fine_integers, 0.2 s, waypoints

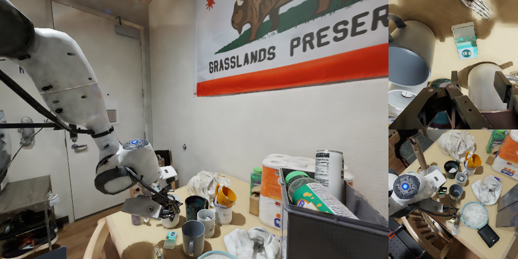R 516 45 122, 35 15 -92, -50 86 -6, 50. Camera 248 -463 534, 62 77 -12, 78 -63 0
51558,4463,12194,-7336,26538,670,5040

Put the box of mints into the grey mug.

52050,3952,9502,-8258,25840,858,5044
